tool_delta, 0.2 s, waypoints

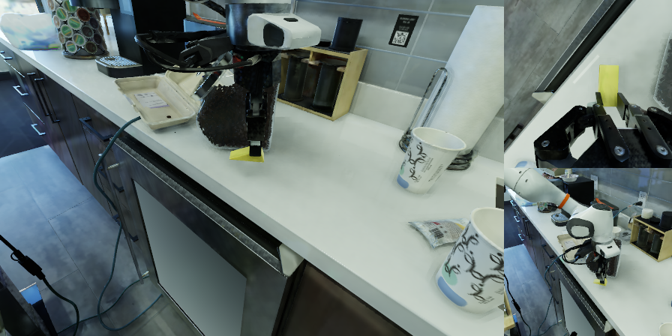R 25 224 395, 7 100 -2, 3 2 100, 27. Camera 303, 5 57 82, 100 -8 0

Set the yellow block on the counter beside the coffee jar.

R492509527498497497473
